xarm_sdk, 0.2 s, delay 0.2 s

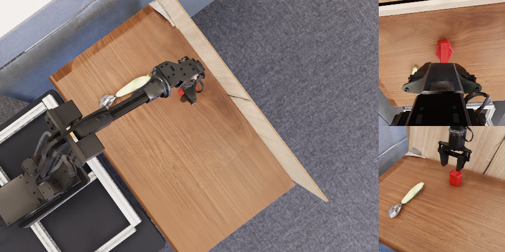R 363 8 83, -16 0 -99, -4 -100 1, 43. Camera 294 -129 1064, 4 5 -100, 84 -55 0
arm.set_servo_cartesian([362.7, 7.5, 82.6, 179.7, 9.0, -2.3])
arm.set_gripper_position(655)

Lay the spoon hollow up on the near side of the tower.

arm.set_servo_cartesian([312.6, 66.5, 71.9, 179.6, 29.9, -2.3])
arm.set_gripper_position(673)
